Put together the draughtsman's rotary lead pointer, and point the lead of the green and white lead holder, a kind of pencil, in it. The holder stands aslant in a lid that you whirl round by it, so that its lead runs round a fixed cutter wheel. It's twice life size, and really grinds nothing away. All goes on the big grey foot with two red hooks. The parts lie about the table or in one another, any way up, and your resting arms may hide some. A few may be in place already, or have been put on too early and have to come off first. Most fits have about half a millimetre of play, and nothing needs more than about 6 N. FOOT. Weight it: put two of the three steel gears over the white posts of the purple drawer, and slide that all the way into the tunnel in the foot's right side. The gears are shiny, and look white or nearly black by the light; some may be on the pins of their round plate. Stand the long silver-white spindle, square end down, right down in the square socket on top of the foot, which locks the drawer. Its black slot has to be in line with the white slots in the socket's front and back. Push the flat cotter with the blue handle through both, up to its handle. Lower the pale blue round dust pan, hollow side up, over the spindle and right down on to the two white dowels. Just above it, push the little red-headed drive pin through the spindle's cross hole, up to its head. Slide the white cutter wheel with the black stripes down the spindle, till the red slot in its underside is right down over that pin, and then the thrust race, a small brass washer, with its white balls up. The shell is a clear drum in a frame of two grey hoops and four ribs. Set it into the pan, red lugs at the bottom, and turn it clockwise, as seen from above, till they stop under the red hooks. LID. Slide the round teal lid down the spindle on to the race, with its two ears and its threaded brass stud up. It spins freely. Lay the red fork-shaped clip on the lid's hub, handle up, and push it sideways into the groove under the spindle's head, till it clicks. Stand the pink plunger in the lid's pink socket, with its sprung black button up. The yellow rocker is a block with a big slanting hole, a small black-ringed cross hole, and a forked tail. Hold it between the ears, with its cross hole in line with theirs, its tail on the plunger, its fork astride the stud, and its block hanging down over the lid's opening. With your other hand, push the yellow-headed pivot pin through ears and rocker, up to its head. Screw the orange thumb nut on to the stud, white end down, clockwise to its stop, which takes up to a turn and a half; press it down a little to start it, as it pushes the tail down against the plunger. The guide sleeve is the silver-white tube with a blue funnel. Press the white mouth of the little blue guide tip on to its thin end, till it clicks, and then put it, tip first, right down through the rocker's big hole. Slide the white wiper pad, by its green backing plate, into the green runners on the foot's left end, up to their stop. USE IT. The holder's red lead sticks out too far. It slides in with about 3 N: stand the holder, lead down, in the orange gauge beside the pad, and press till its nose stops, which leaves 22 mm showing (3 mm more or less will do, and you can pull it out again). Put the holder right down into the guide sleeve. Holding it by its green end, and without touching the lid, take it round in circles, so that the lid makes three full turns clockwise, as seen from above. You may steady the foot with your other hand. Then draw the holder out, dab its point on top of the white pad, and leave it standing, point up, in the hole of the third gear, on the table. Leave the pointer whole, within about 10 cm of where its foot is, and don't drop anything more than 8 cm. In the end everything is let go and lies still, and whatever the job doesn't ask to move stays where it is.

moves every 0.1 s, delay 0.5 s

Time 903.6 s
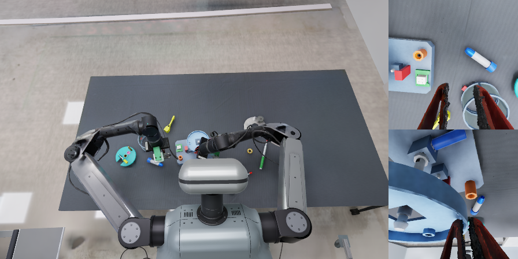C566 R496764331451587512478501402003 L455750325503599486403500478023

R502513498
R502512499
R502510499
R501509499
R501508500
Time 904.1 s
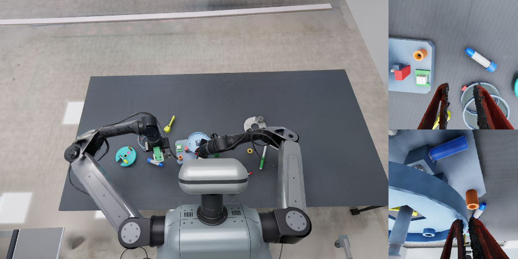C566 R496769331451587512478501402003 L455750325503599486403500478023

R501508500
R501507500
R501506499
R501505499
R501505499
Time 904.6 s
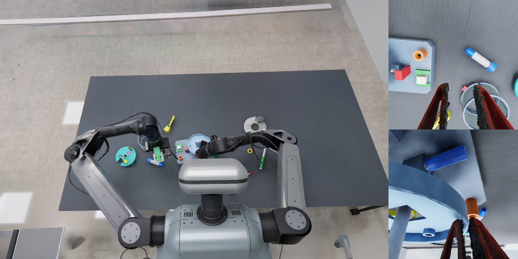C566 R496774331452587512478501402003 L455750325503599486403500478023

R501504500
R501504500
R501504500
R501504500
R501503500
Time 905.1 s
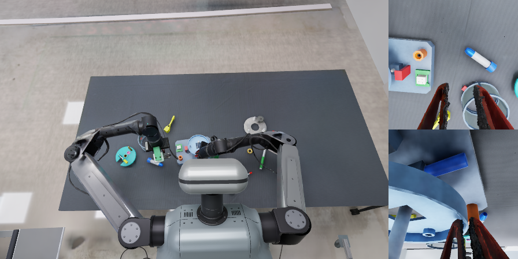C566 R496776330452587512478501402003 L455750325503599486403500478023

R500503500
R501503500
R501503499
R500503499
R500503500
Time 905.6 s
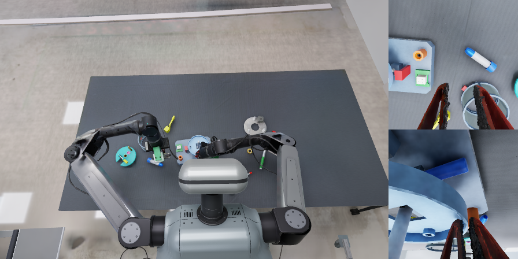C566 R497778330452587512478501402003 L455750325503599486403500478023

R500503500
R500503500
R500503500500501500497
hold
hold
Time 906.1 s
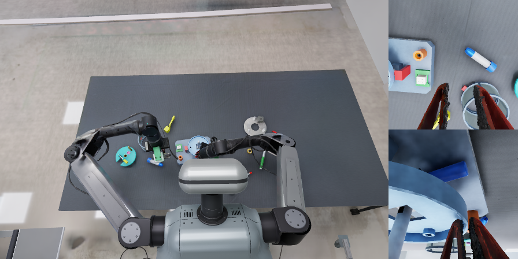C566 R497780330452587512478501402003 L455750325503599486403500478023

hold
hold
R500500498
R500501498
R499502498
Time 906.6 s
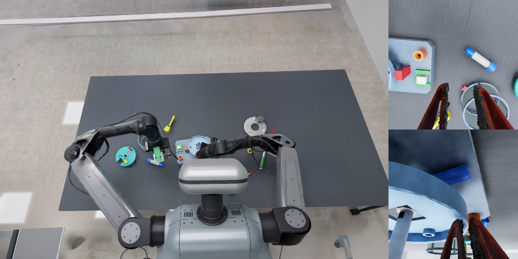C566 R497781331452587512477501403003 L455750325503599486403500478023

R499502497
R499501497
R499501498
R498502499
R498502499
R498502499500499501497
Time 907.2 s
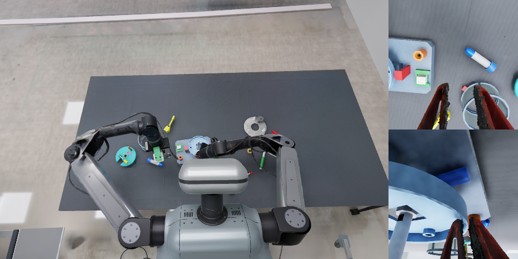C566 R497781331452587512477501403003 L455750325503599486403500478023

R498502499
R499503499
R499503500
R499503500
R499502500
